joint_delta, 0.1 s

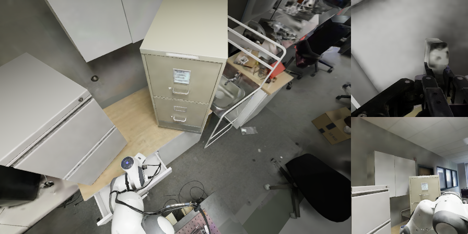R joints 42 41 -32 -113 35 150 9, 615 88 28, 9 -4 -100, 38 92 0, 15. Camera 284 -8 1178, 42 -28 -86, -55 -83 0

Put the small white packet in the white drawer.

R490539545473508589438485
